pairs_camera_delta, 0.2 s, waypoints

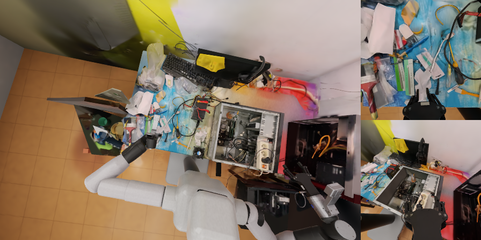R 581 239 680, -15 -74 65, 99 -17 3, 70. L -180 110 1028, -2 -2 100, 98 17 3, 23. Camera 1111, 0 -10 -100

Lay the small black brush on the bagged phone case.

L: position x=+61 y=+47 z=+18 rotation rx=-4.1 ry=+2.1 rz=+5.4 grip=+1
